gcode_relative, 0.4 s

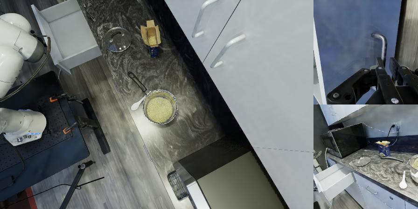R 215 520 -129, 72 -2 -69, -69 1 -72, 18. Camera 577 -409 897, 10 18 -98, 88 -48 0

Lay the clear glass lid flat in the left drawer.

G91 G1 X-12.5 Y-2.3 Z14.8 A0.5 B0.5 C-0.3 S29.9
